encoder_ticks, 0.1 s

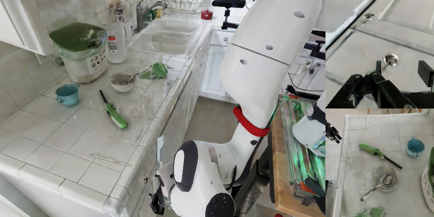R joints 34 49 11 -107 -83 133 104, 504 341 -95, 55 -34 -76, -2 91 -42, 60. Camera 370 615 537, 27 -70 -66, -93 -36 0
2434,2608,2176,826,1102,3565,3233,60

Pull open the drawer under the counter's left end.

2432,2611,2175,829,1101,3568,3233,60
